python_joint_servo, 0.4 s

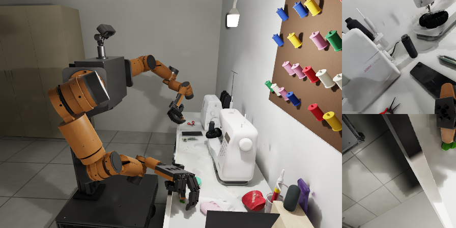R joints 113 -91 20 46 -52 -114 -74, 440 -466 21, 9 -29 -95, -27 91 -31, 70, tips -97 -73 150, -117 -142 154, -94 -162 152, -38 -90 42, -19 -109 34. L joints -106 -37 -66 97 -120 -67 -45, 392 262 125, 67 3 -74, 5 -100 0, 44, tips -97 76 147, -100 121 152, -75 138 149, -37 91 42, -19 109 34. Camera 456 -1215 715, -10 93 -34, 99 10 0
right.servo_j([1.972, -1.592, 0.354, 0.798, -0.911, -1.987, -1.300])
right.gripper.move(0.070)
right.move_thumb(-0.097, -0.073, 0.150)
right.move_index(-0.117, -0.142, 0.154)
right.move_middle(-0.094, -0.162, 0.152)
right.move_ring(-0.038, -0.090, 0.042)
right.move_little(-0.019, -0.109, 0.034)
left.servo_j([-1.843, -0.651, -1.157, 1.686, -2.099, -1.163, -0.788])
left.gripper.move(0.044)
left.move_thumb(-0.097, 0.076, 0.147)
left.move_index(-0.100, 0.121, 0.152)
left.move_middle(-0.075, 0.138, 0.149)
left.move_ring(-0.037, 0.091, 0.042)
left.move_little(-0.019, 0.109, 0.034)

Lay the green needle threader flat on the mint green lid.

right.servo_j([1.978, -1.589, 0.395, 0.784, -0.881, -2.014, -1.297])
right.move_thumb(-0.096, -0.072, 0.151)
right.move_index(-0.117, -0.142, 0.153)
right.move_ring(-0.038, -0.091, 0.042)
right.move_little(-0.019, -0.109, 0.035)
left.gripper.move(0.043)
left.move_thumb(-0.097, 0.077, 0.147)
left.move_index(-0.100, 0.122, 0.152)
left.move_middle(-0.076, 0.138, 0.149)
left.move_ring(-0.037, 0.091, 0.043)
